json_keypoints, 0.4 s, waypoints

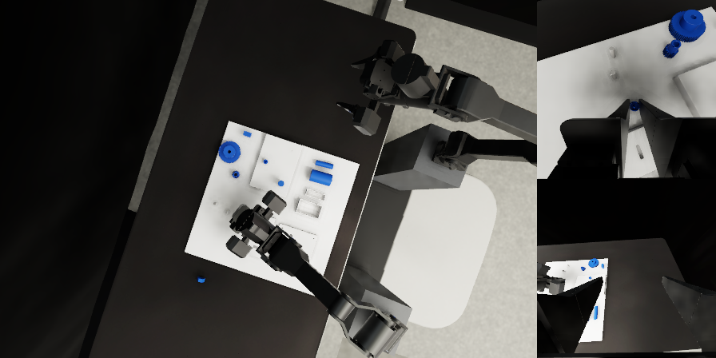R 344 -244 288, 76 2 -65, 1 -100 -2, 86. L 452 110 23, 51 -15 -85, -29 -96 0, 10. Camera 414 40 1196, 2 -4 -100, -93 -38 0
{"right": {"points": [253.2, -246.6, 366.0, 343.8, -191.0, 289.2, 345.1, -296.6, 286.9]}, "left": {"points": [391.2, 128.8, 124.8, 448.1, 95.9, 23.3, 456.9, 124.9, 23.3]}}

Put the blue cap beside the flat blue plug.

{"right": {"points": [253.2, -246.7, 366.0, 343.8, -190.9, 289.3, 345.2, -296.6, 287.0]}, "left": {"points": [391.4, 128.7, 130.2, 449.5, 99.5, 28.7, 456.1, 121.4, 28.8]}}
